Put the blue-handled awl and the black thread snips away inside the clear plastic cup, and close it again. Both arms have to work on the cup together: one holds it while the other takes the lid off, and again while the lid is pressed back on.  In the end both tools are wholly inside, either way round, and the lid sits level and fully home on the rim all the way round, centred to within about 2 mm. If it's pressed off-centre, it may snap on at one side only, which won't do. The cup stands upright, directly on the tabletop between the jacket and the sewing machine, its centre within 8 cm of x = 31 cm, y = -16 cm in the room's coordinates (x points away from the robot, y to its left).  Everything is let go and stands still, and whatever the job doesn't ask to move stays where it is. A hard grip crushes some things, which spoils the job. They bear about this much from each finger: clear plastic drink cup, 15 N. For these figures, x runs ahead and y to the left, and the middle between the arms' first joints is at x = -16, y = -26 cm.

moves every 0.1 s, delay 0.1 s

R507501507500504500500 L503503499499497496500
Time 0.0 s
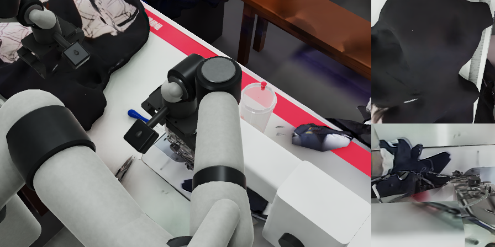C557 R500687356500600498429502571090e503625274 L428707418499600500435499424089e352620414

R515502512500509499500 L508505498499495491500
R530503527500519499500 L514514498498489482500
R541503538501525499500e510524528 L519520493496485474500e486509495
R547504546502529500500e510521537 L517523494496483474500e488507495
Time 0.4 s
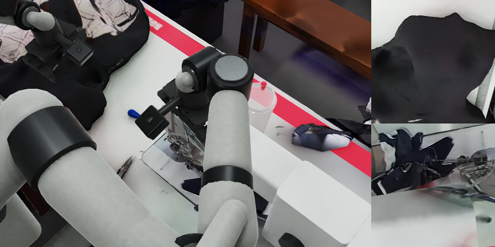C557 R510690365498600497448501585090e506632280 L435711416524597498447511416089e349623414

R549500550502529498500 L516520499496482475500
R550497551502529498500 L521518506497481472500
R546501550502529500500e504512550 L522519507496480471500
R547503549501529500500e502503553 L523521509495478469500
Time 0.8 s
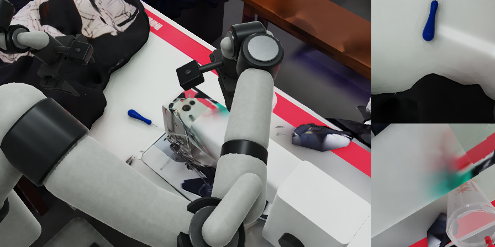C557 R530692384498600499489501599090e508640297 L444719416560580503477521405089e346631412

R547499550501528498500 L527520511494477466500
R532505539502520498500 L529519510493477466500e509559497
R516516525501512500500 L530517509493478467500
R507519510500505500500e498492515 L529514509495480469500
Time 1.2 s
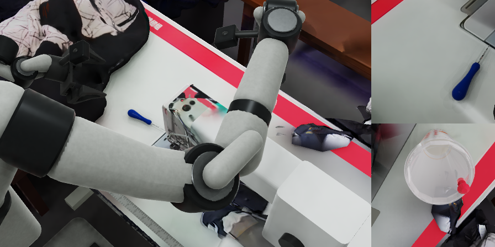C557 R543694400500600501518499598090e507642314 L455726423587544523518514403089e347652409

R504517501e499486506 L528512508495481470500
R505502498 L516514499494486479500
R508492500502502498500 L508516495495491488500e503545466
R505496499 L504503501499495494500e500524480
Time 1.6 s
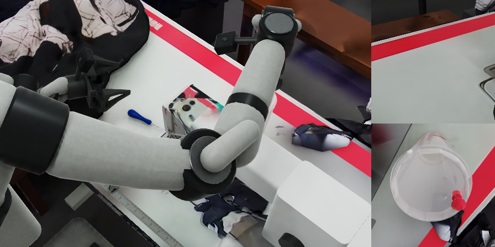C557 R544699400500600500519500598090e507640317 L463730425590519539539500408089e349675400

R504499498e500491501 L503498501500498497500
R503499499e500492502 L502499496
R505498498 L501499497
R505497498 L502498498
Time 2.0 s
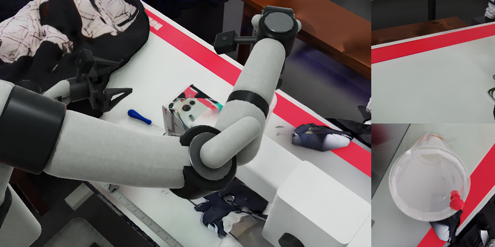C557 R544699401499600502519498598090e507638317 L463730428589517542542500409089e349679396

R501502497 L501498498
R500502498 L501499498
L501499498
L502498498
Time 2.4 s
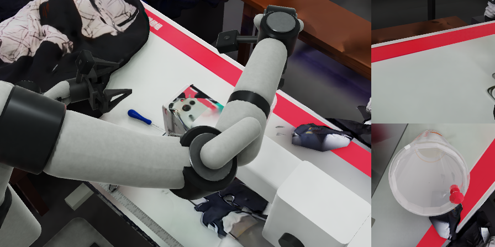C557 R544699400499600501520499598090e507638317 L463730427589517541542500409089e349679396

L502498498
hold
hold
hold
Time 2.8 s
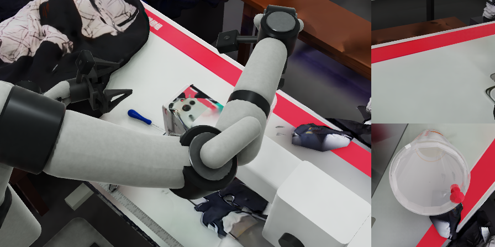C557 R544699400500600501520499598090e507638317 L463730427590516541541500409089e349679396

hold
R499504500
R498509500
R496519499
R494526499e498501503
R493530498e498501505
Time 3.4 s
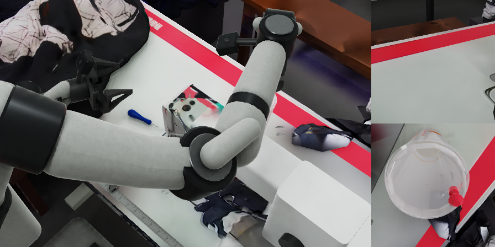C557 R544705400501600501520499598090e507639317 L463730427590516541541500409089e349679396

R498522499
R500511503
R497507505
R498503504
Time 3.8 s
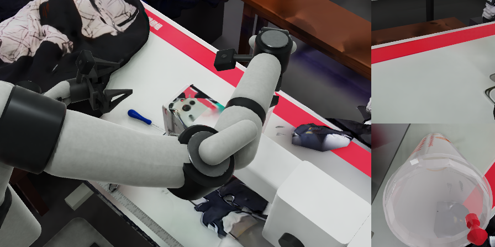C557 R544712399500600500521500598090e506640318 L463730427590516541541500409089e349679396

R498502502
R498500502
R498499503
R498499503
R498499503
R498500502
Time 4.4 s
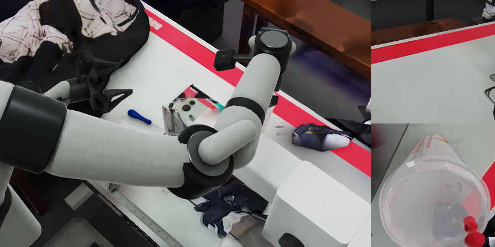C557 R543712399500600501521499598090e506640318 L463730427590516541541500409089e349679396

R498500501
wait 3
R500501500
R499501501
R498503502
R498506502
R499511501
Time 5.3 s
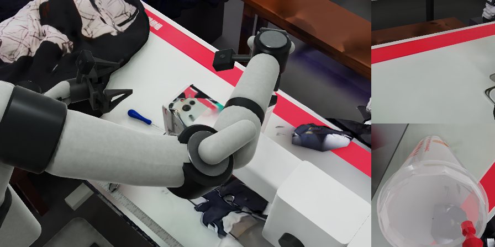C557 R543713400500600501520499598090e506640319 L463730427590516541541500409089e349679396

R499515500e498501506
R500512499e498500506
R497513496
R496510496
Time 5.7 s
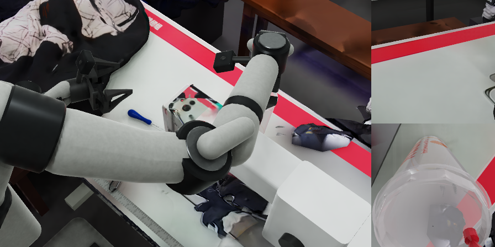C557 R543717400501600501520499598090e505641320 L463730427590516541541500409089e349679396

R499502499
hold
hold
hold
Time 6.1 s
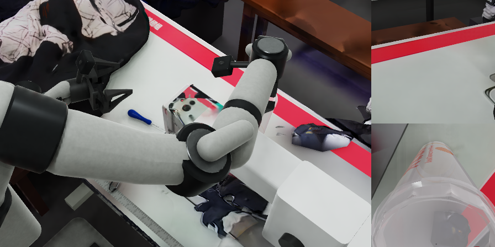C557 R542718400500600501520499598090e505642320 L463730427590516541541500409089e349679396

R500501500499500500495
R500501500499500500495
R499500500500500500494
hold
hold
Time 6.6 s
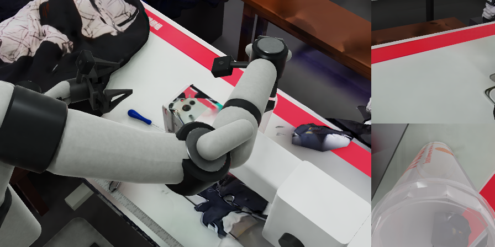C557 R542718400500600500521500598085e505642320 L463730427590516541541500409089e349679396

hold
R500500499500500500507
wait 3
R500497501
R500493501
R500485501
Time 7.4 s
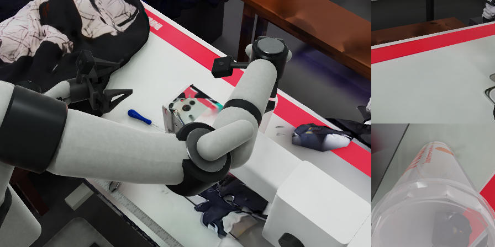C557 R542718399500600500520500598085e505641320 L463730427590516541541500409089e349679396

R500478501
R502480501
R503487500
R501494499
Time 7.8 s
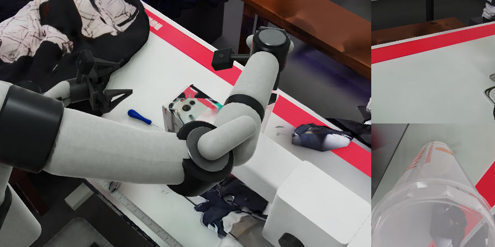C557 R543712400500600501520499598085e506639319 L463730427590516541541500409089e349679396

R500497500
Re499496503
hold
R502498501
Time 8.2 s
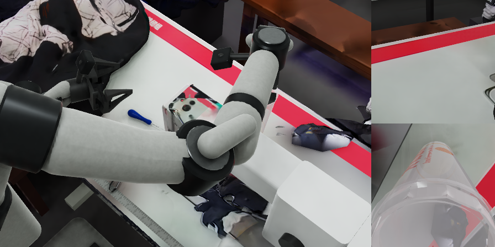C557 R542711399500600500519500598085e506638319 L463730427590516541541500409089e349679396

R502497502
R502499501
hold
hold
